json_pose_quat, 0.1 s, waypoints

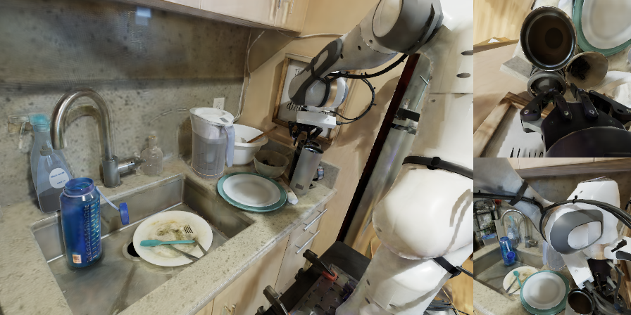R 482 -413 334, 15 -18 -97, 78 63 0, 37. Camera 30 502 687, 59 -69 -42, -71 -69 13
{"arm": {"position": [0.482, -0.413, 0.334], "rotation": [0.108, 0.427, 0.896, -0.050], "gripper": 0.037}}

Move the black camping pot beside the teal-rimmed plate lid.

{"arm": {"position": [0.484, -0.417, 0.326], "rotation": [0.118, 0.417, 0.900, -0.053]}}
